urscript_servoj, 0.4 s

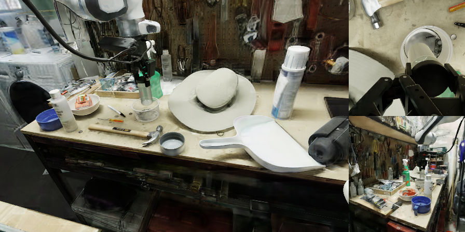R joints -8 14 -22 -105 5 121 -12, 548 -300 160, 0 -2 -100, 36 93 -2, 49. Camera -53 -614 453, 79 26 -56, 27 -96 -6
servoj([-0.1386, 0.2520, -0.3891, -1.8398, 0.0956, 2.1152, -0.2110])
rq_move(113)

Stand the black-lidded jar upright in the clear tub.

servoj([-0.1520, 0.3150, -0.3769, -1.8736, 0.1494, 2.2015, -0.2381])
rq_move(230)
